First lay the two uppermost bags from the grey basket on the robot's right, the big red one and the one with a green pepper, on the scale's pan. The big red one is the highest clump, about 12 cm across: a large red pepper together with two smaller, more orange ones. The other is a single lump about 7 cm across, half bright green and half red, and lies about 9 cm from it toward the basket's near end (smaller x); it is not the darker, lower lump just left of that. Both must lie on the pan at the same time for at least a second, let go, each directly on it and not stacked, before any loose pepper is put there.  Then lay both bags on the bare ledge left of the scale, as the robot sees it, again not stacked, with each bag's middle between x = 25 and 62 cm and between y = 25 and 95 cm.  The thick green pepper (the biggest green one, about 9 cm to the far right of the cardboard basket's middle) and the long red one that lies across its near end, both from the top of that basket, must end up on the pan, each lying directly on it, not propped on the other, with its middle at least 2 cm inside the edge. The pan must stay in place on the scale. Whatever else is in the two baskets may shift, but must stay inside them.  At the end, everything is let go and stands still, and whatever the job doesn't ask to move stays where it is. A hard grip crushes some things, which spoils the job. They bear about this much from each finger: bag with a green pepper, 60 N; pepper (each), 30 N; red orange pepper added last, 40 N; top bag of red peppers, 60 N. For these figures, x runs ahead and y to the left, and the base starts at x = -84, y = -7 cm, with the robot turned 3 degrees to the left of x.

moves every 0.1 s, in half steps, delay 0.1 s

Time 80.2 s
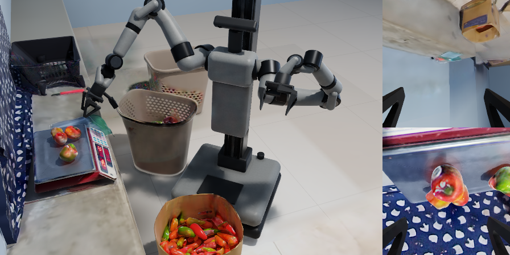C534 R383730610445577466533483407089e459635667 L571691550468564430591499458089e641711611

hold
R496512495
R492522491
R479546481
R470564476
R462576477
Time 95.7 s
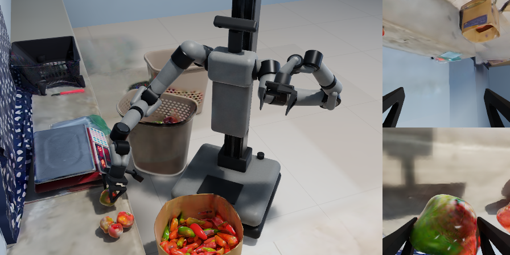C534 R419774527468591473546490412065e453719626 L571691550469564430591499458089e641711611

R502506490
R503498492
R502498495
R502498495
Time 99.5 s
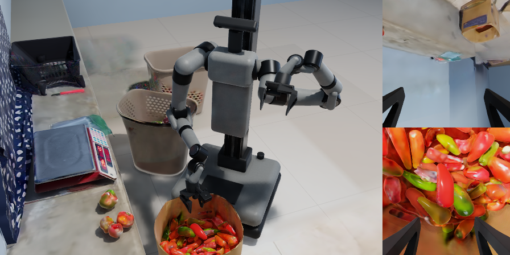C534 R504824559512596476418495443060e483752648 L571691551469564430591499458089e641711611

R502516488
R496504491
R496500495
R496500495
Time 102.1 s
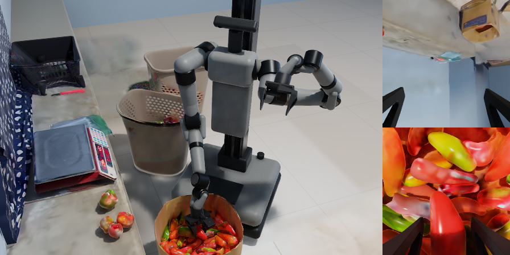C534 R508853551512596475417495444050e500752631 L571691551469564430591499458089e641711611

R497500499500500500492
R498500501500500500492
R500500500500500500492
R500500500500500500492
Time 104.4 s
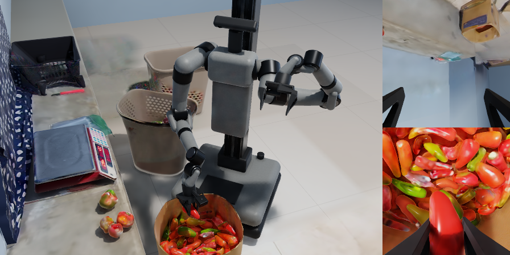C534 R497819553512596475417496445032e481750644 L571691551469564430591499458089e641711611

R400420535507502501500
R394420536507504501500
R394418536508506503500
R398420536508506503500
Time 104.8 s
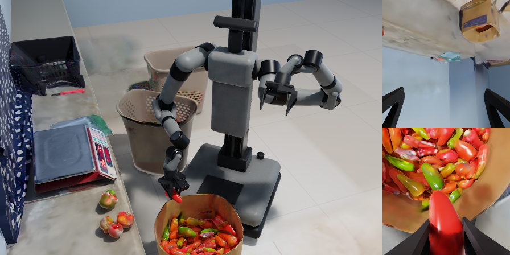C534 R478802559512597478416498446032e464741650 L571691551469564430591499458089e641711611

R400420535507506501500
R396420537507510501500
R399420538508510503500
R403422538508510503500
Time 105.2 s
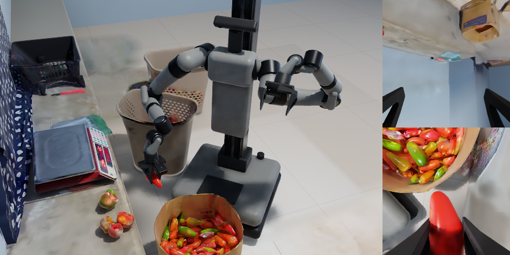C534 R458785566510598482413500450032e451729655 L571691550469564430591499458089e641711611

R403420537508512503500
R401420537509516505500
R401420537507518506500
R401420537504520505500
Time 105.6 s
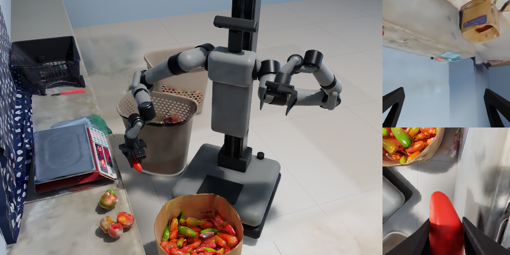C534 R437769573506599486409499458032e443716660 L571691550469564430591499458089e641711611

R401424539504522505500
R400434542505524507500e479426517
R397438543505528507500e482424514
R384432540502532510500
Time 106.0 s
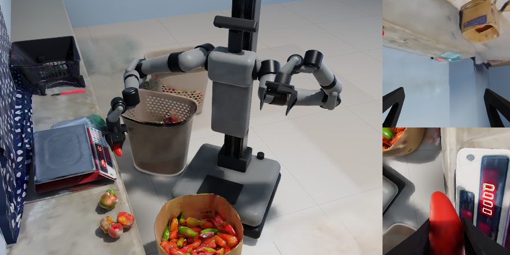C534 R418755580502599487404498472032e438703664 L571691550469564430591499458089e641711611

R381430537498534512500
R388450538497538508500
R386462539496540506500
R381474537492542508500e497486484
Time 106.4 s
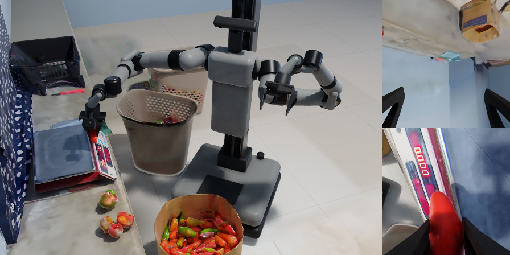C534 R393743588491599487401490496032e437695664 L571691550469564430591499458089e641711611

R381486531489542511500e500500474
R408516523490536506500
R430534514491526504500
R462550503492514501500
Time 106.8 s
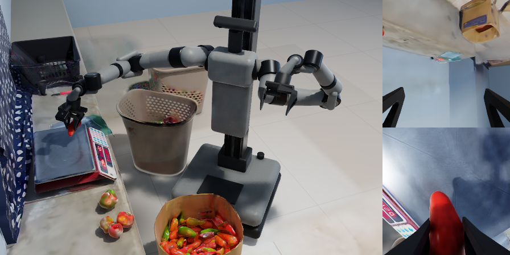C534 R371742595481597485404485525032e437696660 L571691550469564430591499458089e641711611

R480554500496506500500
R496546495
R500538500
R500518500
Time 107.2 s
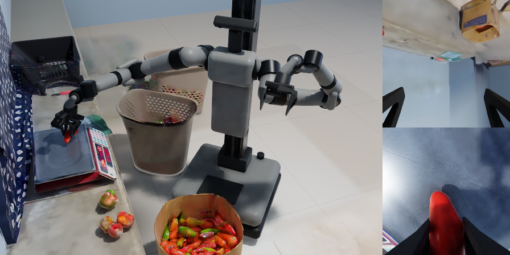C534 R367751595480597484406486530032e438703656 L571691550469564430591499458089e641711611

R498504501
hold
hold
R498500501499502503527
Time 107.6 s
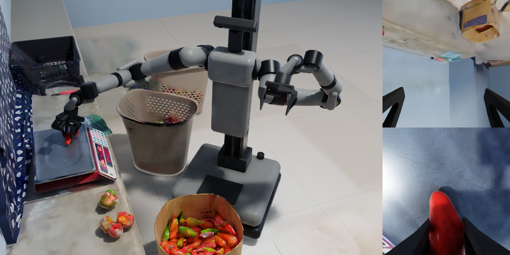C534 R367753595480597484406486530032e438704656 L571691550469564430591499458089e641711611

R498500501499502503527
R503502501500500500517
R502502499
R505486502
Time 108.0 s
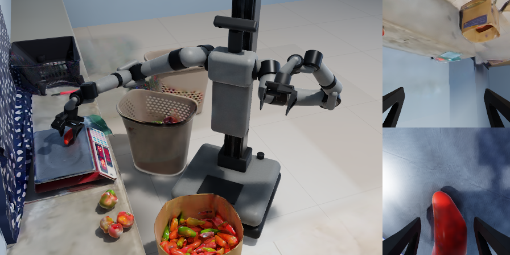C534 R367752595479596483406485530059e438704657 L571691550469564430591499458089e641711611

R507470506
R511444511
R513424516
R526434511506492500500
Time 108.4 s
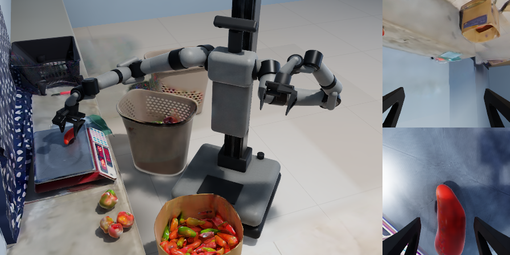C534 R369746596479596483406485529059e438700659 L571691550469564430591499458089e641711611

R537454506513482501500
R561486500520468500500
R572504500524458501500
R577524498526452500500
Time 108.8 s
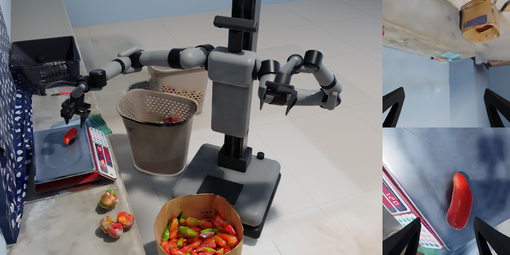C534 R378737596480597489403481512059e437691665 L571691550469564430591499458089e641711611

R576530494526450500500
R579540491526448500500e501466513
R580546490525448498500e500470506
R581552487523446499500
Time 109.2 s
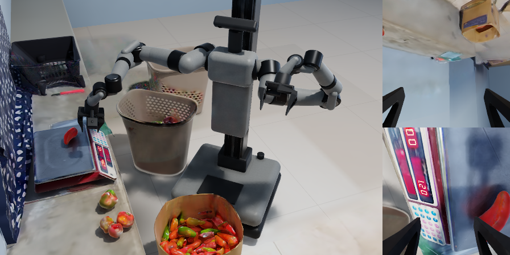C534 R394744593482598499405482473059e437686669 L571691550469564430591499458089e641711611

R582554483519446499500
R590560477516446497500
R596572475516446496500
R609582469512448493500
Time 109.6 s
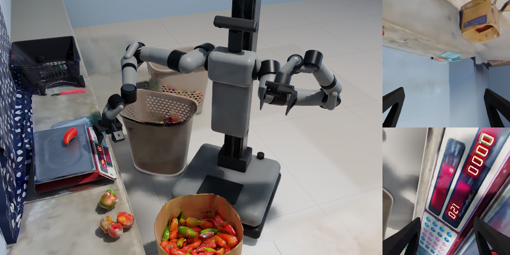C534 R411756590480598507424489437059e437689668 L571691550469564430591499458089e641711611

R606578464506454493500
R604574458502462495500
R604576458501466493500e516562467
R606574453499472492500e520558459
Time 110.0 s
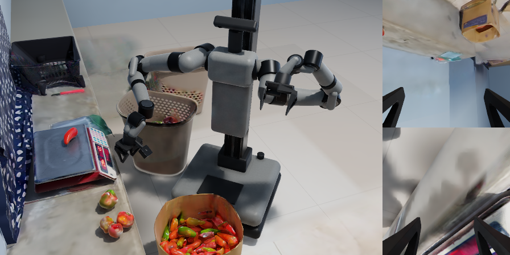C534 R432774584481598507447496415059e440704665 L571691550469564430591499458089e641711611

R593566448494478496500
R595562443490484496500
R605572449492488490500
R606574449491494489500
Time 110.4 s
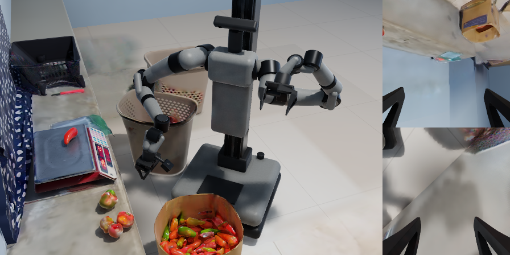C534 R452789575485599502459496409059e445718657 L571691550469564430591499458089e641711611

R607574451491500489500e550566449
R609574450493504488500e558564447
R601568447491506489500
R597570442490510487500
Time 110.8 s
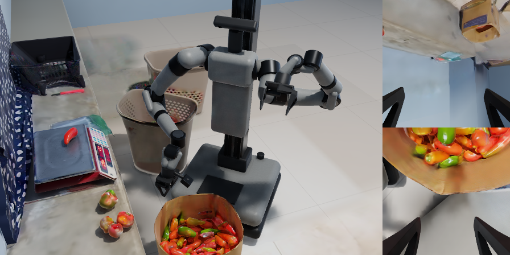C534 R473805566492600497460494409059e457732648 L571691550469564430591499458089e641711611

R602582453493512483500
R577584467496510486500
R551578472498508490500
R525560483498504496500
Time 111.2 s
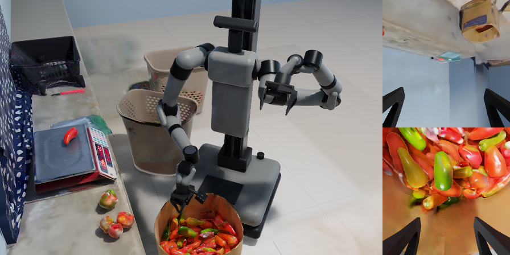C534 R490822557500600493453494412059e471744641 L571691550469564430591499458089e641711611

R512542493
R509520496
R499506498
hold
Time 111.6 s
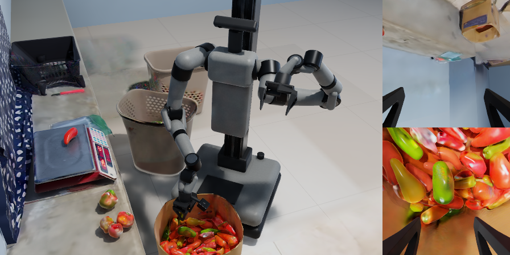C534 R492829556500600493452494412059e477747639 L571691550469564430591499458089e641711611

hold
R502514499
R504528500501500497500
R510560504
R512580502500500496500
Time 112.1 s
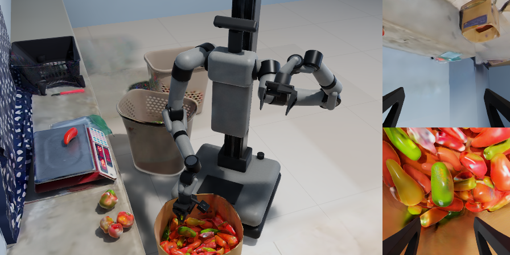C534 R491833556500600493452494412059e479747638 L571691550469564430591499458089e641711611

R514582503
R514574498
R512550493
R512532493
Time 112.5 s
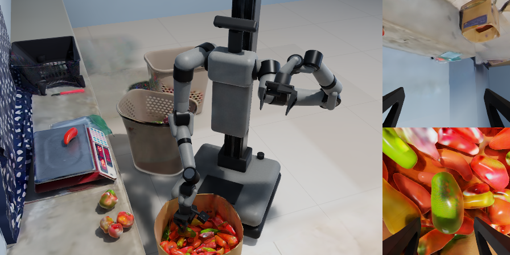C534 R493849557502600494452496412059e487749633 L571691550469564430591499458089e641711611

R508520492
R502516495
R499514498
R499512498
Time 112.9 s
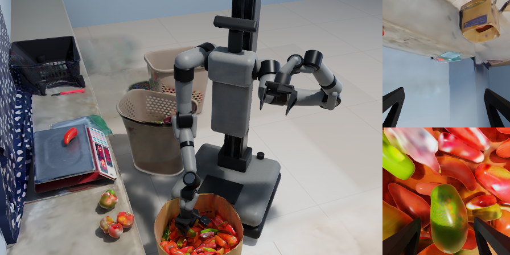C534 R494854556503600493452495412059e490749628 L571691550469564430591499458089e641711611

R500508500500500500495
R501502502500500500495
R500500500500500500492
R498502501500500500492
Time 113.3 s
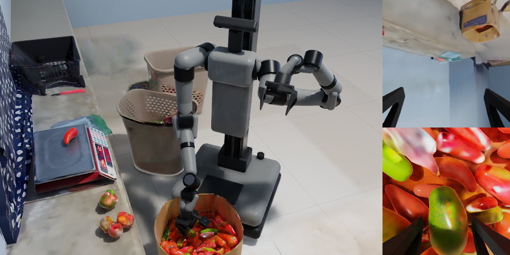C534 R494855555503600493452495412053e491748627 L571691550469564430591499458089e641711611

R498502501500500500492
R500500500500500500492
R499500498500500500492
R500500500500500500492
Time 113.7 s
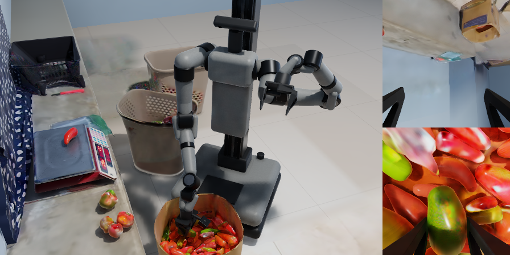C534 R494855555503600493452495412040e491748627 L571691550469564430591499458089e641711611

R501500502500500500492
R501500502502500499492
R501500502502500499495
R500500500500500500495
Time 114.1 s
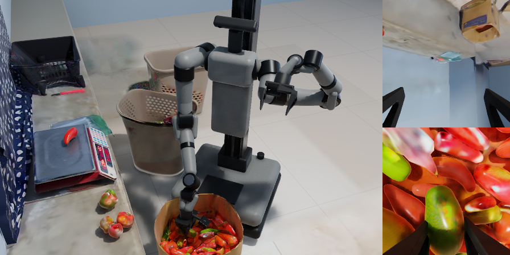C534 R494855555503600493452495412035e491748627 L571691550469564430591499458089e641711611

R501502502500500500506
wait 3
R500492500
R500484500
R498468501
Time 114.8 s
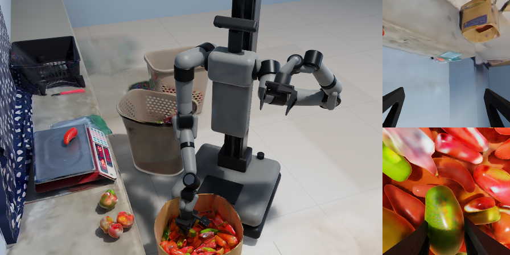C534 R494854555503600492453495412035e490748628 L571691550469564430591499458089e641711611

R495458504
R494434507
R492412506
R473400507502500504500
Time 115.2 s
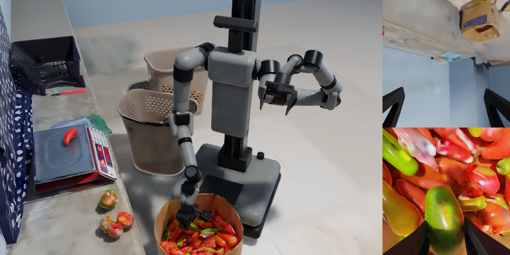C534 R495842554503600492453495412035e484748634 L571691550469564430591499458089e641711611

R451398508
R422394511500498506500
R410394514501496508500
R401396518504498509500
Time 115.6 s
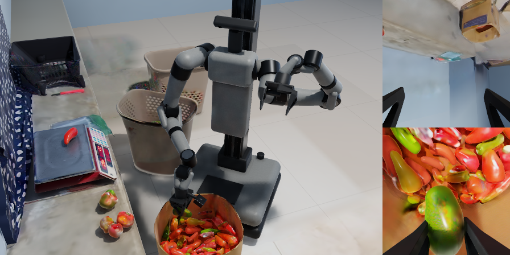C534 R486821556502600493455494411035e471743641 L571691550469564430591499458089e641711611

R403398517503498507500e428448530
R405396516501500508500e433444532
R403396517499500509500
R407394517499500507500
